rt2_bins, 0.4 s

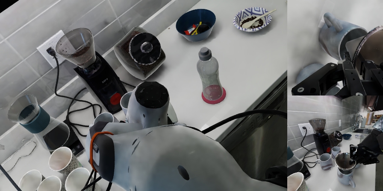R 340 354 128, 11 45 -88, 16 87 47, 15. Camera -1 -1 846, 54 39 -75, 23 -92 -31

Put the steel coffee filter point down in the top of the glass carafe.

0 128 128 156 128 128 128 255
